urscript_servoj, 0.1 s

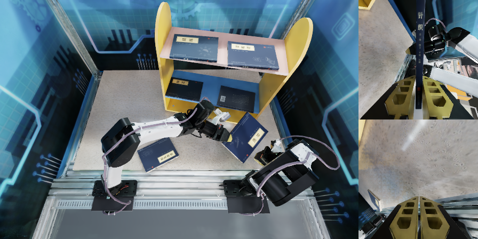R joints -57 70 33 -63 -25 -22, 126 -372 49, 27 35 -90, -55 -71 -44, 0. L joints -58 113 82 0 46 -45, 172 -208 185, -31 -87 -38, -46 -21 86, 9. Camera -113 1 849, 50 0 -86, 0 -100 -1
servoj([-0.9989, 1.2260, 0.5839, -1.0930, -0.4292, -0.3768]) # right
rq_move(255) # right
servoj([-1.0160, 1.9790, 1.4291, 0.0001, 0.8107, -0.7844]) # left
rq_move(230) # left

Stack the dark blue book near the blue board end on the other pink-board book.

servoj([-1.0302, 1.7343, 1.2019, 0.0320, 0.5287, -0.6578]) # left
rq_move(255) # left
